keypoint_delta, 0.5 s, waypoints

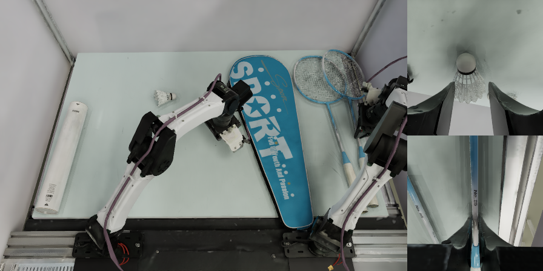R 512 930 548, -8 96 28, 99 10 -7, 7. L 12 896 596, -7 96 26, -81 10 -57, 42. Camera 947, -2 86 51, 100 2 0

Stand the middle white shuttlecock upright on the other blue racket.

R500500500507501500493499500 L501487495505500510498498504
